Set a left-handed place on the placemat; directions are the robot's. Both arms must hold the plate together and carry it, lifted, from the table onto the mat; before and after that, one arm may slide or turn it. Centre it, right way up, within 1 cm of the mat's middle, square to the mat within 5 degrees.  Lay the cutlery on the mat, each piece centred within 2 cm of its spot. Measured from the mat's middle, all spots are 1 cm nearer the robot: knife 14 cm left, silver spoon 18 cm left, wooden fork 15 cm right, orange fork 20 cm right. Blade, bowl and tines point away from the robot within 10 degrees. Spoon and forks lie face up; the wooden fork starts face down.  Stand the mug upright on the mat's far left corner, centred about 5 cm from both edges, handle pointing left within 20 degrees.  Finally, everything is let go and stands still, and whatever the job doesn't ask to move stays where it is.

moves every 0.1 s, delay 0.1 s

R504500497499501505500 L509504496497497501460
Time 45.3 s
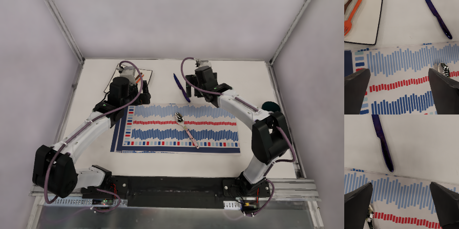C560 R530699395488563576599502514085 L464692381525555580596477486085

R507500495498501509500 L518508491493495501460
R511499491497502515500 L529513487489491502460
R514491491498503520500 L534512486488487502483
R510481493501503521500 L527504491490485502488
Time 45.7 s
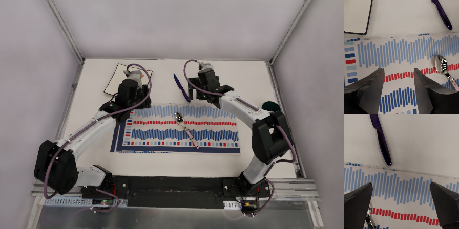C560 R533705393486568572599507512085 L471697376523562575597478488038

R506476495503503523500 L524503491490482502500
R503477495503502524500 L522505490489480503500
R502482495503501522500 L521505491490481503500
R505483495502502522500 L524508488489482504500
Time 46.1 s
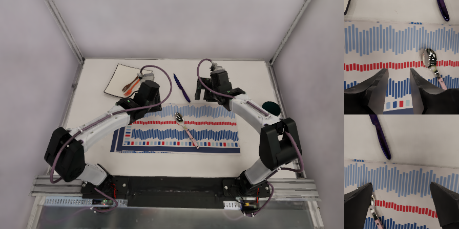C560 R539704389478568570597525506085 L483701372515572568598480500031

R504481495502502523500 L524510486489481504500
R503480496503501522500 L521507488490482504500
R504479495503501523500 L522509486489482504500
R504479495503501523500 L523510484488482505500
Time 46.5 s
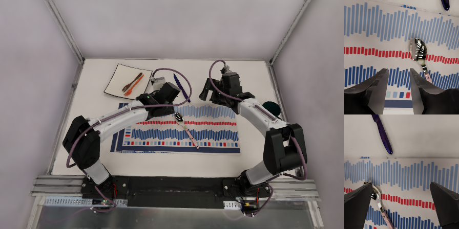C560 R543704386470566569591542500085 L494705368505581559598483514031

R503480495503501522500 L521507486490483505500
R504479495503501522500 L522509484489483505500
R504479494503501523500 L522511481488483506500
R503480495503500521500 L519509484489484506500
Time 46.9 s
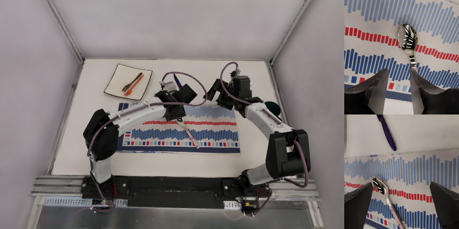C560 R547704384461562568582557494085 L505709363497587549595488528031

R504480494503500522500 L521514482488485506500
R503479495504500521500 L517516479487486506500
R503480494504499520500 L516515480488487505500
R501479496505499516500 L511512482490490505500
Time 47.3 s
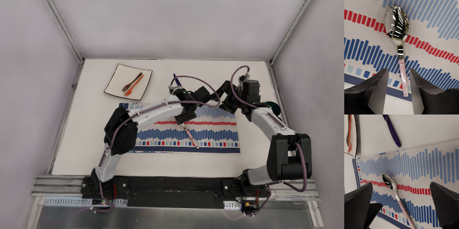C560 R551703381453557568569571488085 L514715360488592538591495540031

R500479497505498515500 L503511486492493504500
R500480497505499514500 L499511490495495503500
R502482496505499514500 L497510493496496503500
R502482496505499512500 L498510494497497503500
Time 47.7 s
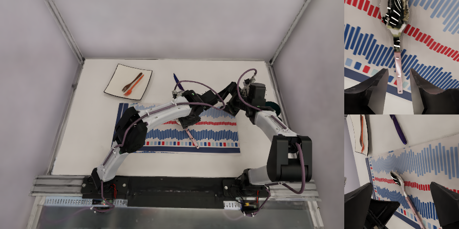C560 R553703380448552568559579485085 L518719357485594531589499546031

R501482497505498511500 L498512495498498503500
R499481499506498509500 L498510496498498503500
R500482498505498509500 L497506497499499502500
R502484496505499510500 L497505497
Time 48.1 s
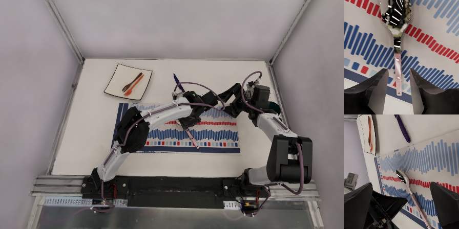C560 R554702379444548568551584483085 L518721356484594529588500548031

R504484495504499511500 L497504497
R502485496505499509500 L497504497
R499484499506498506500 L497503498
R496484500506497503500 L497503497
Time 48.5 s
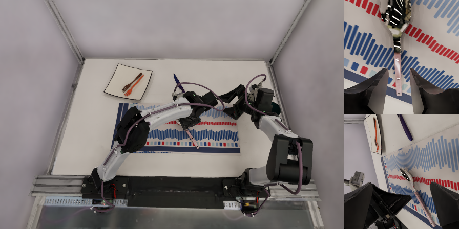C560 R556702377442544569544588480085 L518722356484594529588500548031

R496484500506497502500 L497503498
R497485500506497501500 L497503498
R497486501506498501500 L496503498
R498487501506498501500 L496502499
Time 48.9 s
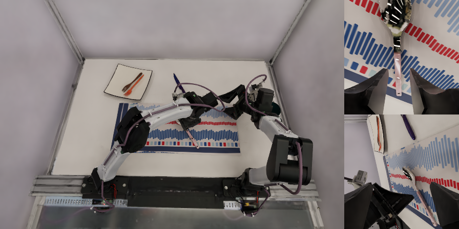C560 R556701377441542569542589482085 L518722356484594529588500548031

R499490501504499501500 L496501499
R499495501 L498499500
L498499500
L498499500
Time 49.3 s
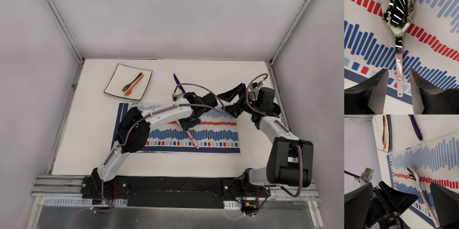C560 R555698377439538570542590487085 L518723355483594528588501548031

hold
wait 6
L501507501501499500500
L501514501
L502519501501498500500
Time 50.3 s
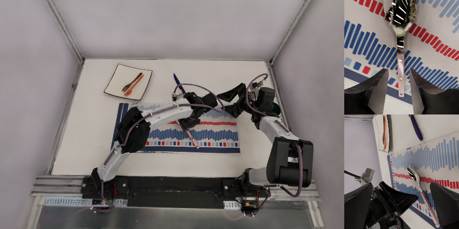C560 R555697377439538570542590487085 L517723355482594528587502549031

L503519501
L505517503
L505514503
L505512504
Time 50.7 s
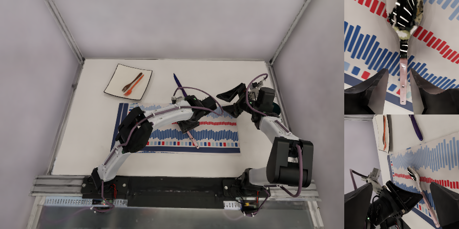C560 R555697377439538570542590487085 L516728354480594527587504550031

L505512503
L505512503
L504513503
L504510503
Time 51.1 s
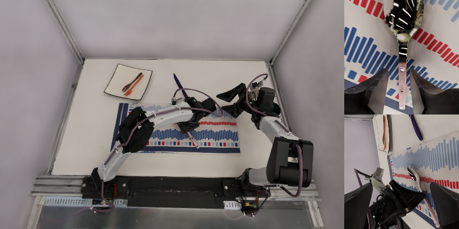C560 R555697377439538570542590487085 L517731354480594527587504550031

L504507503
L504504503
L504503503
L503503503
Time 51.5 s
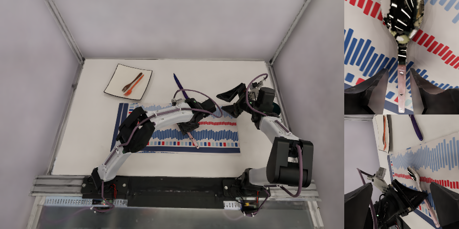C560 R555697377439538570542590487085 L517732355481594528587503550031

L502503502
L501503501
L501503501
L501503501
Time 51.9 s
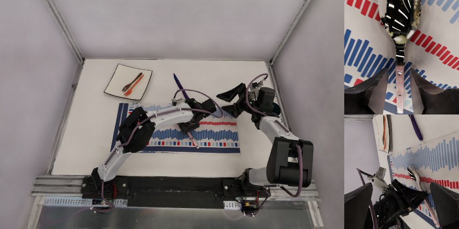C560 R555698377439538570542590487085 L517732355481594528587502550031

L501502501
L501502501
L501502500
L501502500
L501502500
L501502500
L501502500
L501502500499500500470
L501502501499500500470
L498502499499500501481
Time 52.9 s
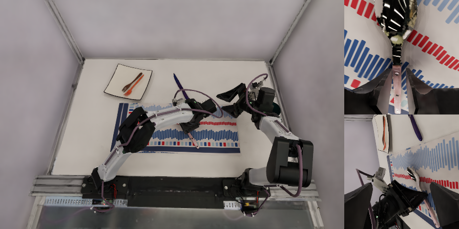C560 R555698377440539570542590486085 L518732356482594530587501550015

L498502497498500502490
L498502497498500502490
L497502498498500502490
R489502508500500500460 L497490498
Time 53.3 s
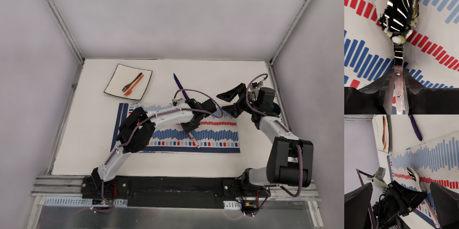C560 R555698377440539570542590486085 L518732356482594530587500550011

R477504515500500500460 L497478497
R467505523501500500460 L492467498499502501490
R460502528503500500481 L487456499500503500490
R462498532505502500485 L484447501501505498490
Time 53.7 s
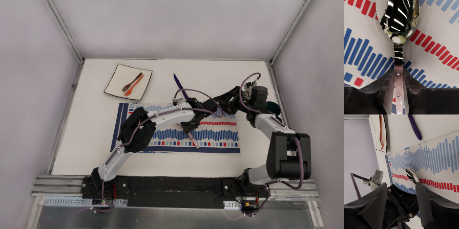C560 R549701380439542567542589483038 L517732355479594527586505550011

R475494527506503500495 L488446503502504496490
R475493527506503500500 L481444507503506494490
R472493528506503500500 L471448509503508493490
R464495531505502500500 L461453508503511494490
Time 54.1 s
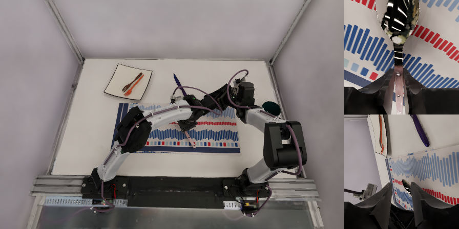C560 R539703387439543567543589483028 L512726354478594527588508546011

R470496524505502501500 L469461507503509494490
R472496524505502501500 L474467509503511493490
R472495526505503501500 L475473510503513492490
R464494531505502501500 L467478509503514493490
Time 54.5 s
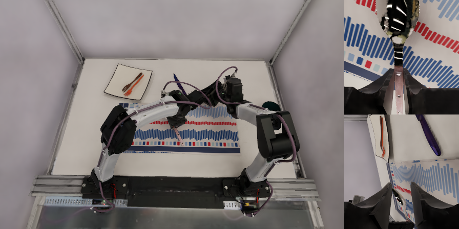C560 R530705393439543567544588483028 L500720355478594527591510540011

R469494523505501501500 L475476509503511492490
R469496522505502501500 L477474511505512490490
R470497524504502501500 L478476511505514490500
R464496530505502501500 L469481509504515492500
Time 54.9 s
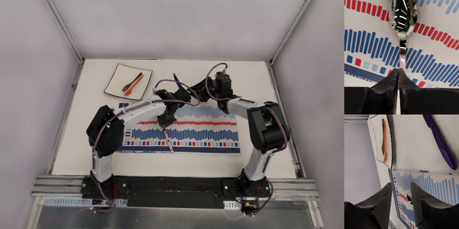C560 R520707400440543567544588483028 L489719355481594527594510531000

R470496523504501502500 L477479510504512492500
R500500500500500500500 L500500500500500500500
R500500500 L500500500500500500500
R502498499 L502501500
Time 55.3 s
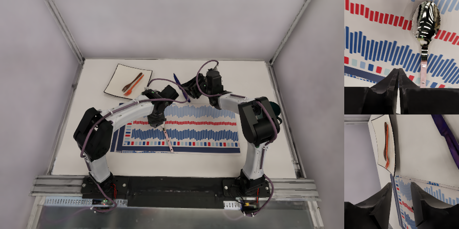C560 R512708405439543567544588483028 L480720356482595526596511526000

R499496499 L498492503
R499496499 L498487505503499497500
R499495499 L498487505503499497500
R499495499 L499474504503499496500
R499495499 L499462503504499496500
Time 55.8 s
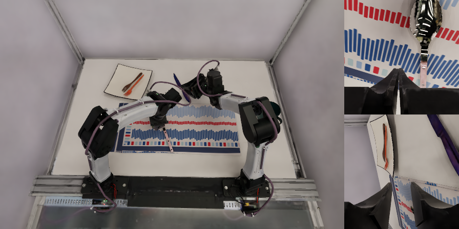C560 R513709405440544567545588483028 L481722354480595524596514525000

R499495499 L512462500506496493530
R499496499 L524464499509495489530
R499496499 L530472497510494488525
R499496499 L530478496509494489500
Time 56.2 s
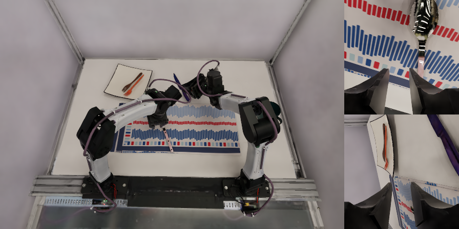C560 R513709405440544567545588483028 L482718354482595526595511528029

R499496499 L524485500508495490500
R499496499 L518489505508495491500
R499496499 L515492508508497491500
R499496499 L512495507507498493500
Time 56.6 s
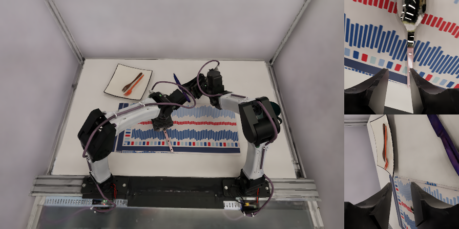C560 R513709405440544567545588483028 L487717352485595528595506531030

R499496499 L510497505506498494500
R499497499 L509497506506498494500
R500497500 L509498505506499494500
L509497504505499495500
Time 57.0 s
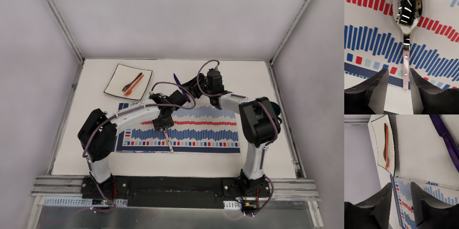C560 R513708405440543567544588483028 L488720353486595529594504533030

L509494505505499495500
L509491505505499495500
L508491505505500496500
L507491504504500496500
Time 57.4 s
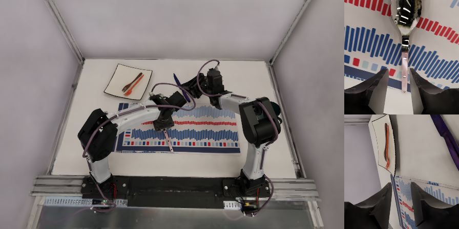C560 R513708405440543567544588484028 L489721353487595530594503533030

L506491504504500497500
L505491503504500497500
L504492503504500497500
L503492503503500497500
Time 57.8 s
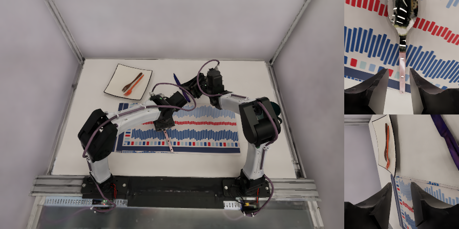C560 R513708405440543567544588484028 L490720353488594531594501533030

L501494502
L499497500
R501502500
R501502500 L498502499
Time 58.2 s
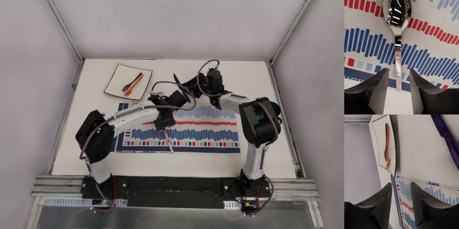C560 R513707405440543567544588484028 L491718354491594534594497533030

L499502499
R500502499
hold
hold
hold
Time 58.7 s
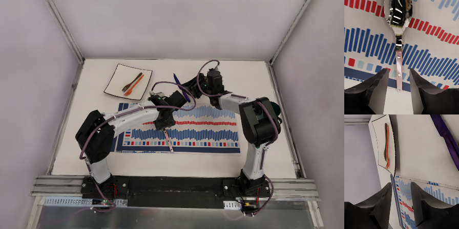C560 R513708405440543567544588484028 L491718354490594534594498533030

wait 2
L500510499499500501500
L500519498498500502500
L500519498
L502522500
L503523500
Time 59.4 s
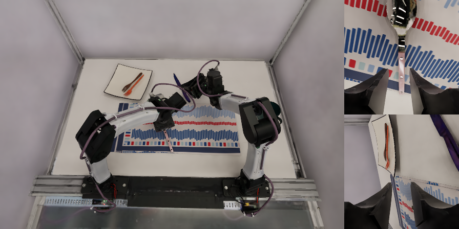C560 R513708405440543567544588484028 L490721353489594533594499533030

L504524500498499502500
L504523500
L504519501
L503517501
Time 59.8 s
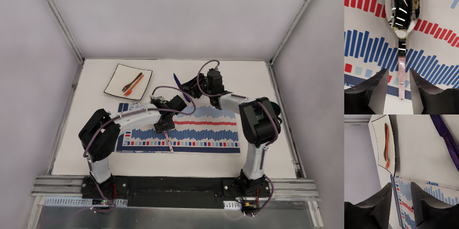C560 R513708405440543567544588484028 L490726353488594532594500534030

L502516501
L502517500
L502518500
L501515500
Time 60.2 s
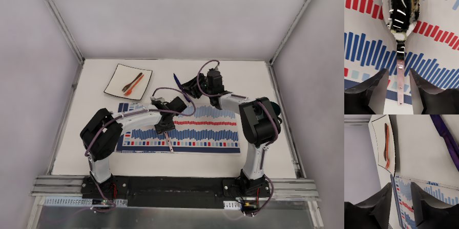C560 R513708405440543567544588484028 L490728353489594532594500534030

L502512500
L502509500
L501508500
L501509500
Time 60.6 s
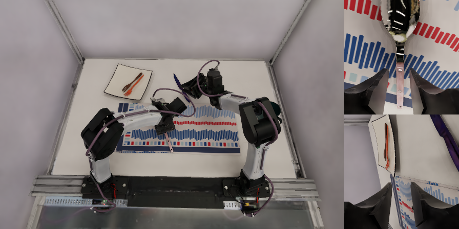C560 R513708405440543567544588484028 L491730353489594532594500534030

L500509499
L500508499
L500504500
hold
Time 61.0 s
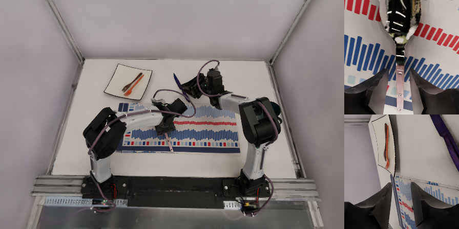C560 R513708405440543567544588484028 L491732353488594531594501534030

hold
hold
L500500500500500500470
L500500500500500500470
